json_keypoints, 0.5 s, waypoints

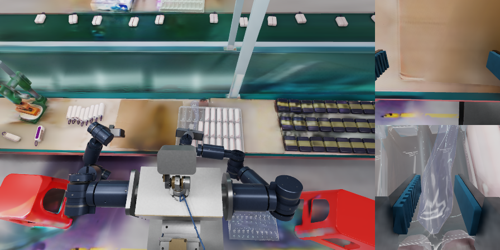R 468 -36 45, 60 -10 -79, -15 -99 0, 30. L 396 438 95, 31 2 -95, 1 -100 -2, 92. Camera -129 -46 1243, 47 3 -88, 3 -100 -2
{"right": {"points": [395.5, -24.8, 139.9, 471.5, -11.6, 44.6, 463.8, -61.2, 44.8]}, "left": {"points": [358.9, 435.1, 208.8, 396.1, 381.8, 93.5, 395.1, 493.5, 95.7]}}

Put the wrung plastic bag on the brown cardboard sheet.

{"right": {"points": [395.8, -24.2, 147.5, 470.7, -18.3, 52.3, 465.4, -53.4, 52.5]}, "left": {"points": [360.7, 433.3, 210.0, 397.7, 380.1, 94.6, 396.8, 491.7, 96.9]}}
